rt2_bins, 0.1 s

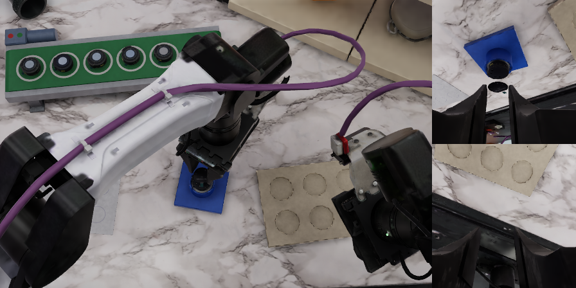R 171 -197 116, 27 17 -95, 52 -86 0, 43. L 277 31 75, 0 -1 -100, -52 -85 1, 23. Camera 23 18 853, 35 0 -94, 3 -100 1

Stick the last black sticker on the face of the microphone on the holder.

0 128 128 128 128 128 128 125 128 128 128 128 128 128 216
